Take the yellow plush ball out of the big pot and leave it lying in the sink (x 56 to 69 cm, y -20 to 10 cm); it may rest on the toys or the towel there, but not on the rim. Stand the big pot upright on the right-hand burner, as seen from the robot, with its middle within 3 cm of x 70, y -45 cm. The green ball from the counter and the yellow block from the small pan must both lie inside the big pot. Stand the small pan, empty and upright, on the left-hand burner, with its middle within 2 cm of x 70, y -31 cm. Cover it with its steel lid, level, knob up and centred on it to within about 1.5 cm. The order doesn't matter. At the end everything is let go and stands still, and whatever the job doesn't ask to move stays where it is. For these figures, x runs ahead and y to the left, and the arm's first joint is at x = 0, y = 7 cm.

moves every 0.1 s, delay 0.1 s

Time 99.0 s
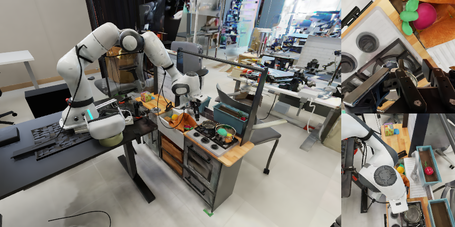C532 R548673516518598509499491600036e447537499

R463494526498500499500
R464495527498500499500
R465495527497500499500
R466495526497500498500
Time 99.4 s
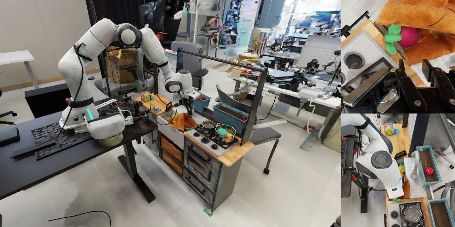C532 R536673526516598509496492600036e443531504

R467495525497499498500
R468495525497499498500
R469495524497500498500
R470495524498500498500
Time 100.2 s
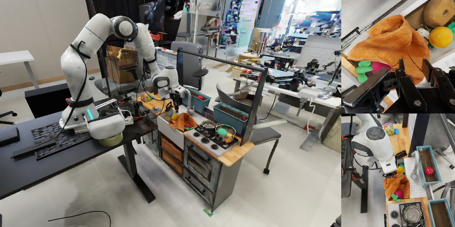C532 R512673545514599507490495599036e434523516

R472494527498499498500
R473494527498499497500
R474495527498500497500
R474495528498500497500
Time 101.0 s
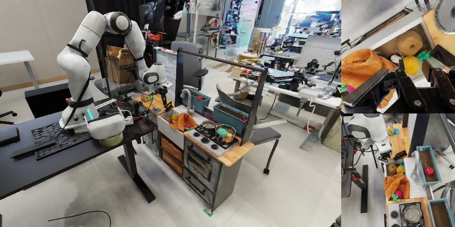C532 R489673563512599504484498599036e422519528

R476495530499499497500
R476495531499499497500
R476496531499500497500
R478498529
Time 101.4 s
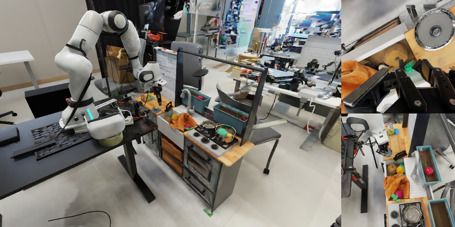C532 R478673572511599503480499598036e415518534

R486498522500501497500
R491501519
R496504515
R500506514500501497500
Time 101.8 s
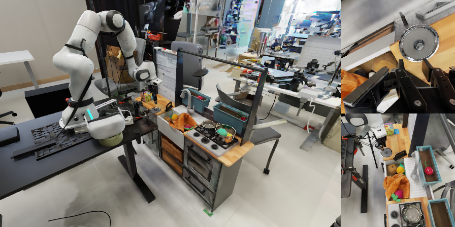C532 R469673579511599503479500598036e410518538

R501507513500501497500
R503508513500502497500
R506508510500502497500
R508509510500502497500
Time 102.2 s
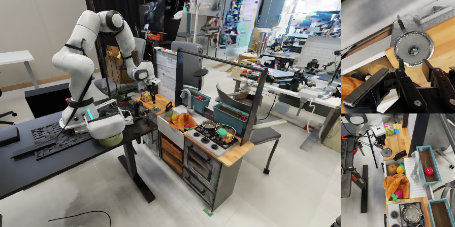C532 R465674581510599503478500598036e408518539

R509509510500502496500
R509510511500502496500
R508511513501502496500
R509511513501502496500
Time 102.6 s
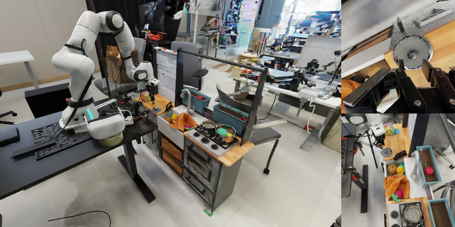C532 R463675582510599502478500598036e408518540

R512509512501502496500
R514508512501502496500
R515506512501502496500
R516505512501502496500
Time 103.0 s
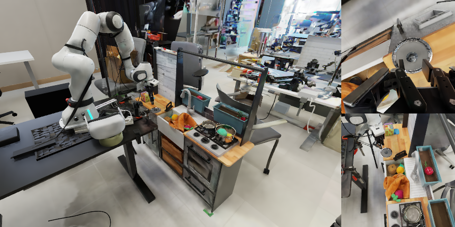C532 R462676582510599502478501598036e407519541

R516505512501502496500
R515505512501502496500
R513506510501501497500
R509505507
R505504503
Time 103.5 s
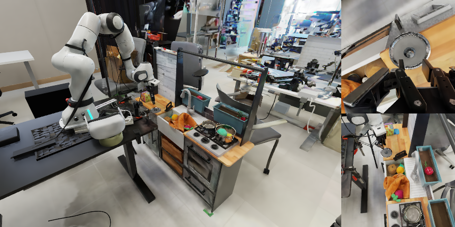C532 R465677584513599502480500598036e407521542

R503501501
hold
R499498499
R498497499
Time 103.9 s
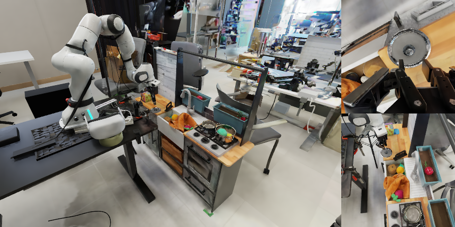C532 R466678585514599502480500598036e407523543

R498498499
R498498499
R498498499
R498498499
R498498499
R498498499
R499504500
R500511500
R502521501
R503528502
R506531504
R507531505
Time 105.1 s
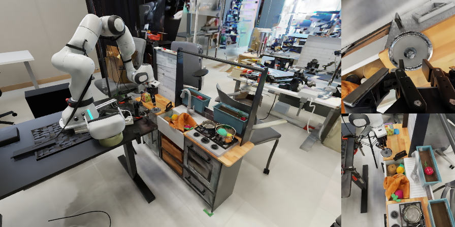C532 R466681585513599502480501598036e408525544

R507528506
R507524506
R506521506
R505519505
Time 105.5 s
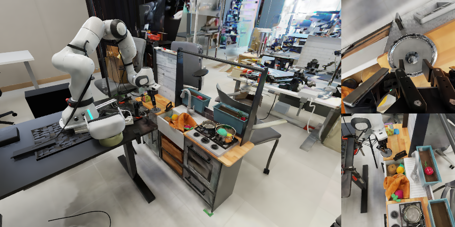C532 R466687585513599501480502598036e410530546

R504516505
R504516504
R503517504
R504515504
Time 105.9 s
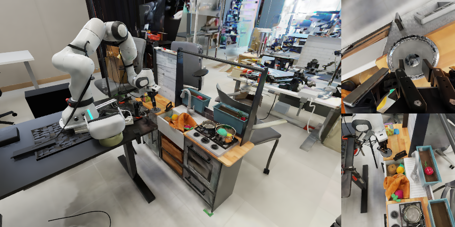C532 R466690585513599501480501598036e411532547

R504513504
R504510504
R504509504
R503508504
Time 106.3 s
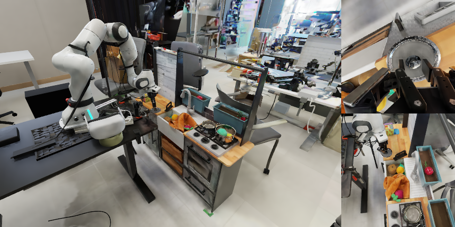C532 R467691585513599501480501598036e411533547

R503507503
R503506501
R502503501
hold
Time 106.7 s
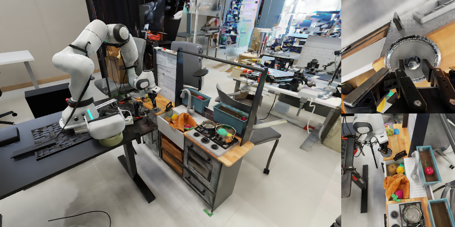C532 R467693586513599502481500598036e413535547

hold
R499498500
R499498499
R499498499
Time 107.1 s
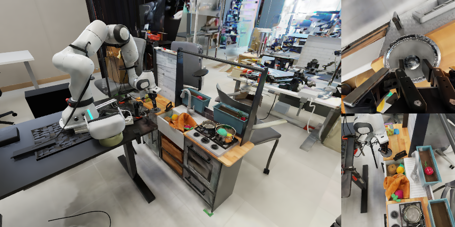C532 R468693586513599503480500598036e413536547

R499498499
R499498499
R499498499
R499498499
R499498499
R499498499500500500464
R499498499500500500464
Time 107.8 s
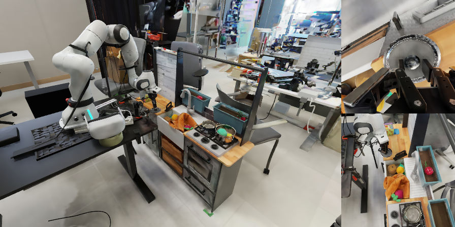C532 R468693586513599503480500598035e413536547

R499498499500500500467
R499498499500500500476
R499499499500500500484
R499499499500500500484
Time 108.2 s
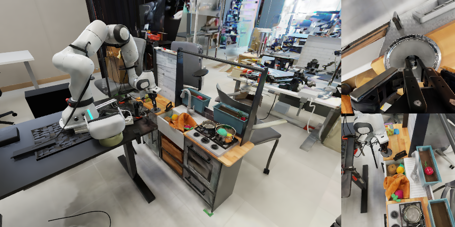C532 R468693586513599503480500598016e413536547

R499499499500500500484
R499499499
R499499499
R499499499
hold
R500490500
R500482500
R501468501
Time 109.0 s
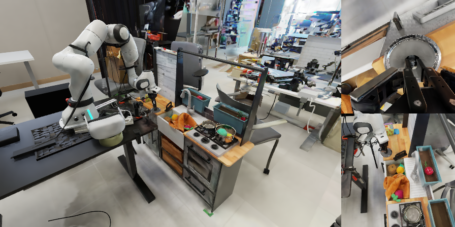C532 R467692586513599503480500598016e413534547

R501457500
R504452495
R506450490
R515458481
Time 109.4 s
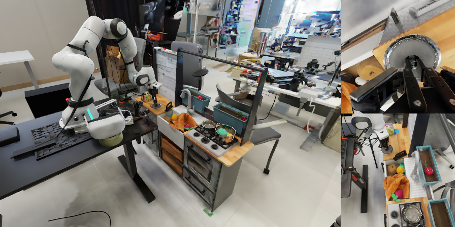C532 R469682587515599505480498598016e411527544

R523467474497500502490
R530480469497500502490
R535490467
R537497466
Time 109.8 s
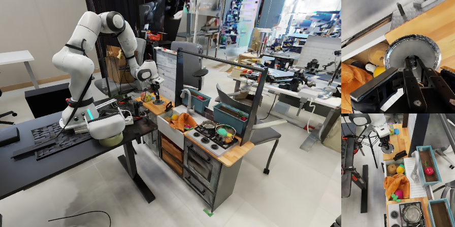C532 R476671581515599504480499598016e411519538

R539500467
R539500471
R540499475
R541499478
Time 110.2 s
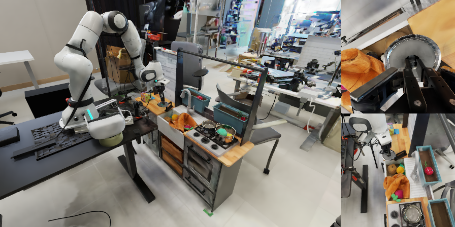C532 R487670570515599503481500598016e417519533

R542500478
R543501478
R544503477
R545504477
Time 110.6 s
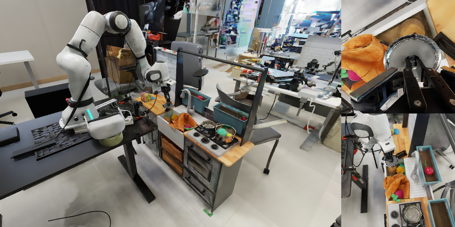C532 R499668561515599503481500598016e422519528

R545506477
R546508477
R546509477
R547510477
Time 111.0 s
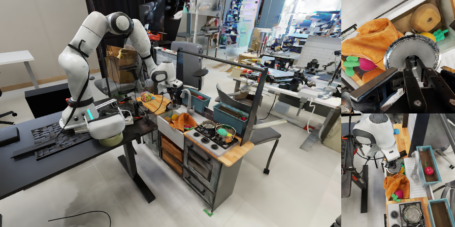C532 R510667553515599503481499598016e428520523

R547510476
R548510476
R548510476
R548509476
